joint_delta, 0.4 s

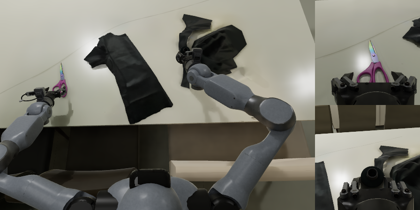R joints -134 -53 88 85 130 -6 31, 759 -169 212, 82 8 -56, 5 -100 -7, 55. L joints 146 23 -79 -74 -108 3 -8, 661 537 47, 79 7 -62, 8 -100 -1, 89. Camera -15 -19 1259, 41 0 -91, -2 -100 -1

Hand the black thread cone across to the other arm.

R542439484468391366264460 L500500500500500500500501
